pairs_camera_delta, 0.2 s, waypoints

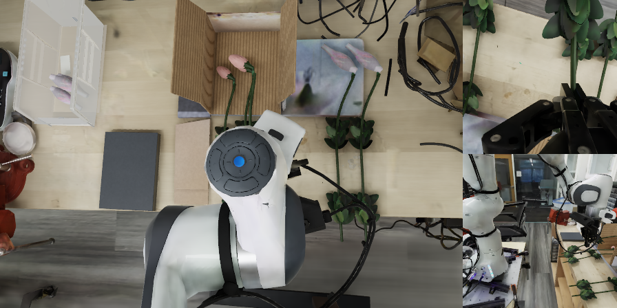R 63 48 716, 16 12 98, -95 27 13, 7. Camera 865, -15 -12 -98

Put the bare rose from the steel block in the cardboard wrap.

position x=+20 y=-11 z=+39 rotation rx=-3.3 ry=+2.4 rz=+5.3 grip=-1
